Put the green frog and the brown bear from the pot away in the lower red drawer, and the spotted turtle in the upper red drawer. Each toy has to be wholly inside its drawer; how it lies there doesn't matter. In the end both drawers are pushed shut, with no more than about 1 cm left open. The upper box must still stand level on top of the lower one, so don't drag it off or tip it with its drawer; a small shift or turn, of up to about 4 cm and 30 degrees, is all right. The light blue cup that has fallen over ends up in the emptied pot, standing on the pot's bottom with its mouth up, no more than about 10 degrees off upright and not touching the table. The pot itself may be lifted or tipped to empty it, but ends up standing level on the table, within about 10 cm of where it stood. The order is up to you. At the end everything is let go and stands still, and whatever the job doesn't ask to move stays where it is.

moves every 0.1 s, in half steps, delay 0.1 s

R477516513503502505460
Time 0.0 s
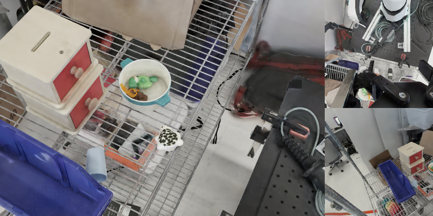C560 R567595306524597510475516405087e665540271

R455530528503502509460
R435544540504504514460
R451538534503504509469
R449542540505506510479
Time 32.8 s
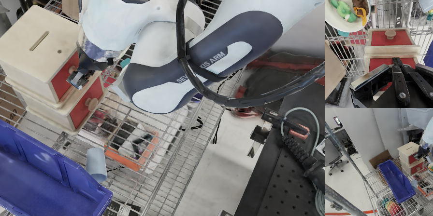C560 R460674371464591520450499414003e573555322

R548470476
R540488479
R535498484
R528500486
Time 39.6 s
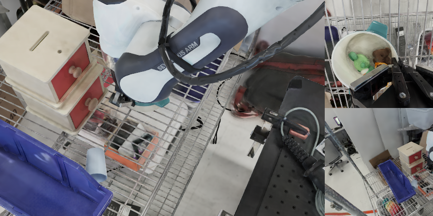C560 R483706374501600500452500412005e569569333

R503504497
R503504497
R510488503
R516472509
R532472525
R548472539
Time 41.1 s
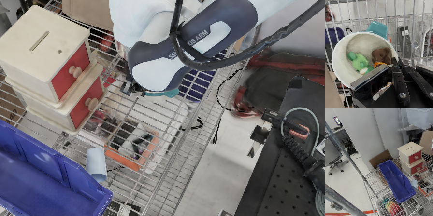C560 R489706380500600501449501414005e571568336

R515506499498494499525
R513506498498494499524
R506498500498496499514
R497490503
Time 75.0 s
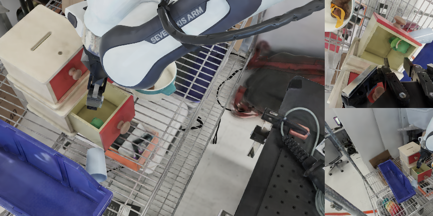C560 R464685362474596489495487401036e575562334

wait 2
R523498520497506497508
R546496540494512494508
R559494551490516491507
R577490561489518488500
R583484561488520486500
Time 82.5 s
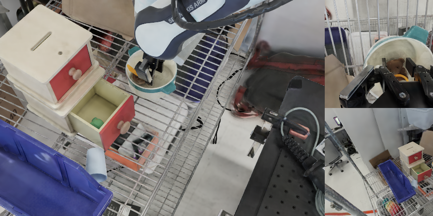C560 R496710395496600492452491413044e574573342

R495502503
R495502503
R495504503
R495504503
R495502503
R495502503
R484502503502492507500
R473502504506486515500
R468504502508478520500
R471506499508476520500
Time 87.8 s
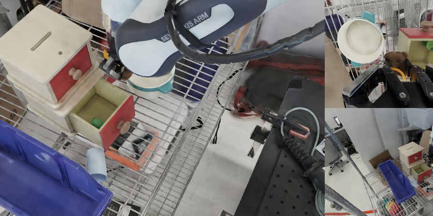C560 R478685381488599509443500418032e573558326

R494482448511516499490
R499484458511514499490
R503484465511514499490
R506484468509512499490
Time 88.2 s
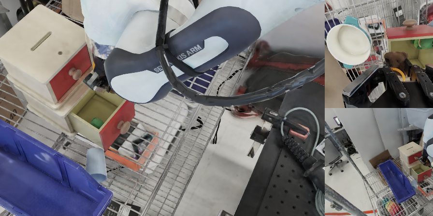C560 R473684372490598514436504423032e570557319

R509486473506510500490
R511486478506508500490
R514486483506506500490
R513486485504504499490
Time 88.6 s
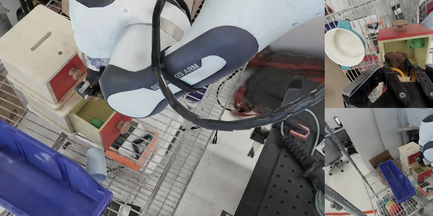C560 R471684368491598517432506427032e568557316

R514488483504504499490
R512488483504504499490
R514488488
R518488491
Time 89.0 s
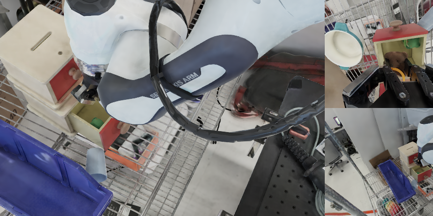C560 R470684366491598519430507429032e567557314

R520490496
R521490500
R523490501
R521490499
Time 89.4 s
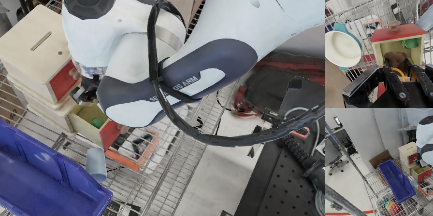C560 R469683366491598519430507429032e567557313

R520490496
R516492495
R512494495
R505498497
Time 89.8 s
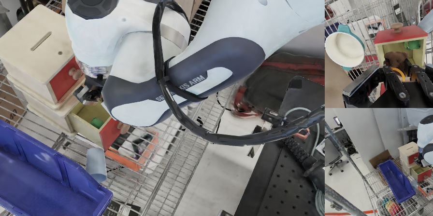C560 R472682366492598520430509429032e568556313

hold
R496502501
R495504503
R495502503
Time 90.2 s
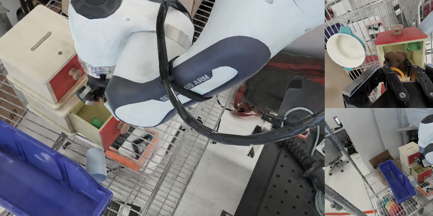C560 R472682365491598520430508429031e569555313

R495504503
R495504503
R495504503
R495504503
R495504503
R489520503
R482536505
R477552507
R473562512
R470566515
R469566517
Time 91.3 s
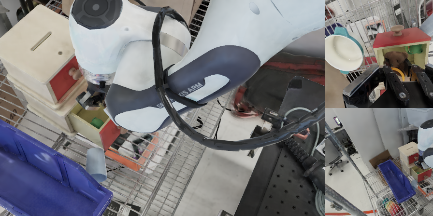C560 R471689365491598520430508429031e566559314

R469566517
R467564517
R470558515
R470552515
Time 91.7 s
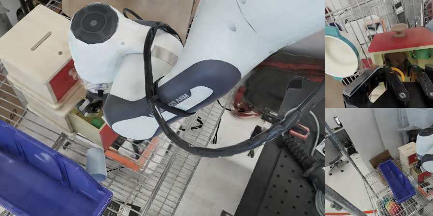C560 R469697367492598520430509429031e562565316

R475534513
R479520508
R484508505
R486502504
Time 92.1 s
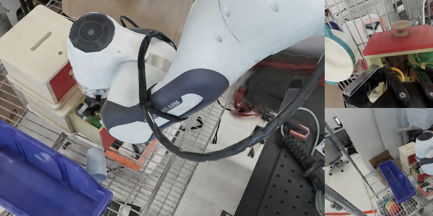C560 R467703368492598520430509429031e559570317

R489500503500502500514
R491502501500502500512
R494502500498502499512
R496504499498500499506
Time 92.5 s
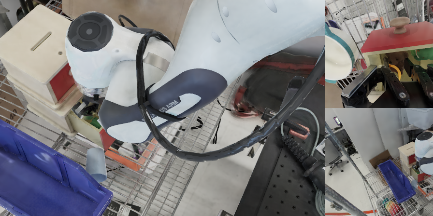C560 R466702369491597521430508429040e559570317

R499504497
R501504498
R503504497
R504504495
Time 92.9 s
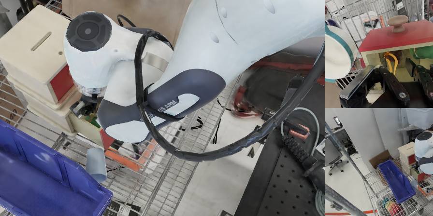C560 R465702369490597521430508429043e559571317

R504504495
R504504495
R503504497
R511472491
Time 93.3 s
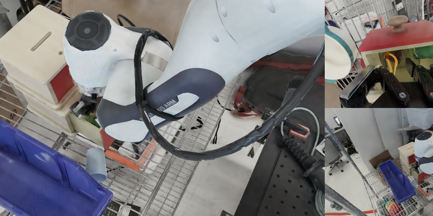C560 R465702369491597520430508429043e559571317

R520442485
R528410480
R537382476
R538398479
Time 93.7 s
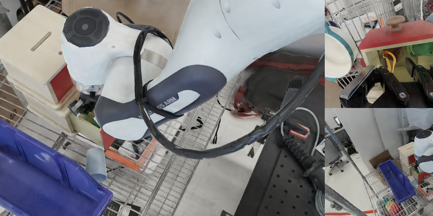C560 R465699368491598520429508430043e560569317

R538424481
R534456486
R529476488
R524484491
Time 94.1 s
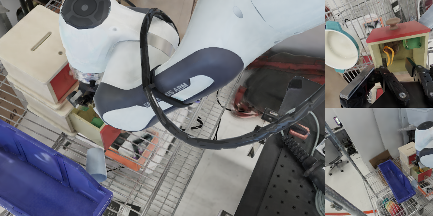C560 R468689367491598519429508430043e564561315

R519484494
R512486495
R506488500
R501494504
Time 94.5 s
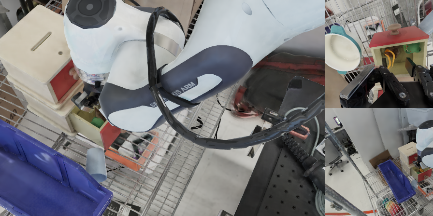C560 R470688365492598519430508429043e566559314

R498500506
R496504507
R494504504
R494504504
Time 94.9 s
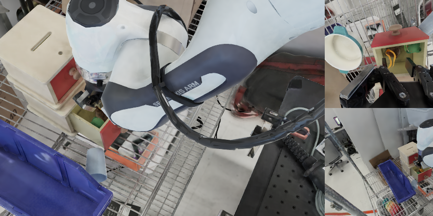C560 R471687365492598519430508429043e566558314

R493504502
R495504503
R495506503
R495506503
R495506503
R495504503
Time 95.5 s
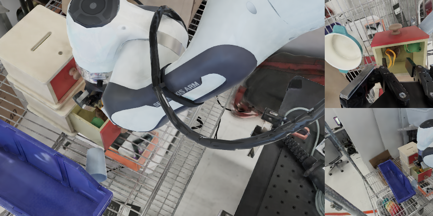C560 R470687366491598520430508429043e566558314

R495502503
R495500503
R495498503
R495498503
R497500503
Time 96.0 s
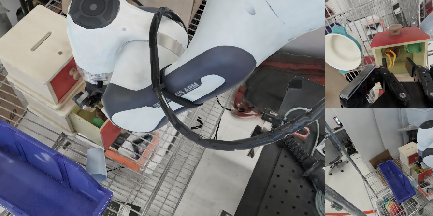C560 R470687366491598520430508429043e566559314

hold
hold
hold
hold
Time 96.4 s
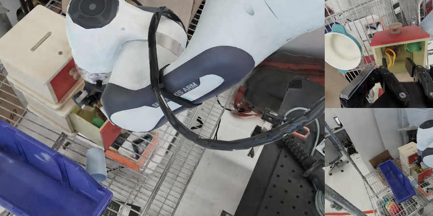C560 R470687366491598520430508429043e566559314

hold
hold
R526490485501498503460
R552484471502494507460
R567478463504492508463
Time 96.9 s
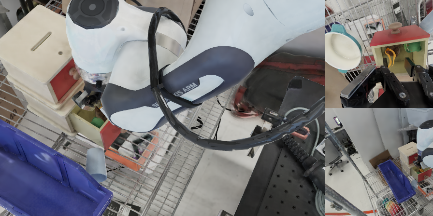C560 R470688366490597520430508429035e566558314

R590472449503490509474
R603464441503490511484
R604462439501490511494
R606478433503490511500
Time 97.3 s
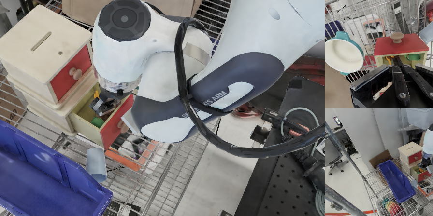C560 R477687362485596521434506425003e571553312

R604494427502488513500
R592504429502490513500
R569532436502492513496
R545552445502492513514
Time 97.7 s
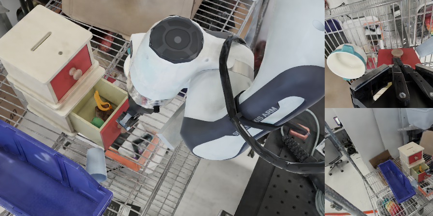C560 R488688354478595522439504421003e575547308

R527556456502492513500
R506572475502492513500
R489580494502492513491
R480578504501494511486
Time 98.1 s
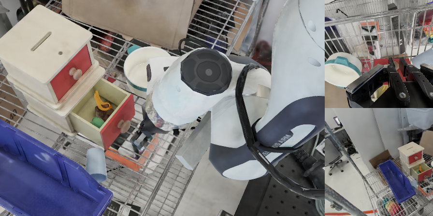C560 R491696349471593523443502418016e571551305

R481556506501496509488
R484532505
R462510519
R441498533
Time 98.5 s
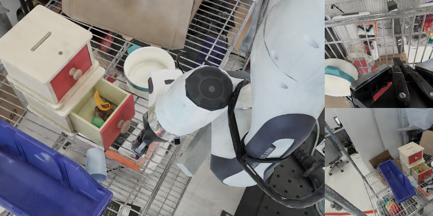C560 R489705350467592523445501416003e564558307

R443494532
R437498538
R434504542
R446504531
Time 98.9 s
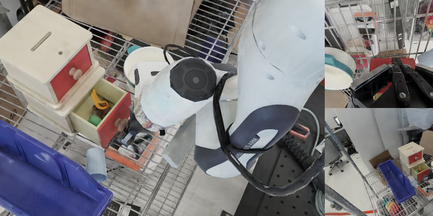C560 R481704356465591524445501417003e563561310

R440504537
R433506539
R446506531
R438506536
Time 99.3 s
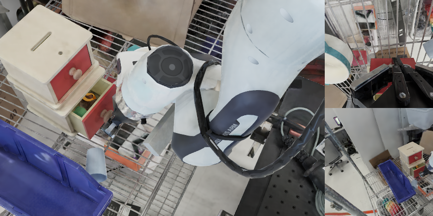C560 R473704361465591524444501417003e562565315

R438506536
R444506530
R460506521
R476506509
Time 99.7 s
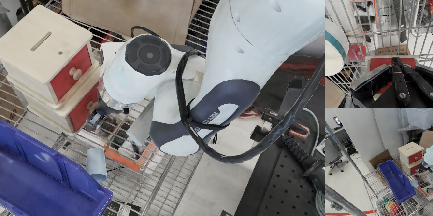C560 R465704367465591524445501417003e561569319

R489504501
R492502499
R518468483
R544438468
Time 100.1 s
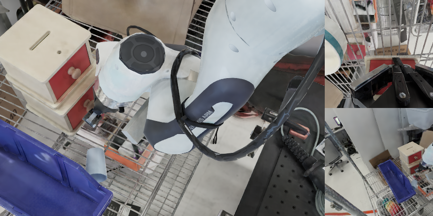C560 R463705367466591523445501417003e561570320

R544438468
R544446468
R541464471
R538480474
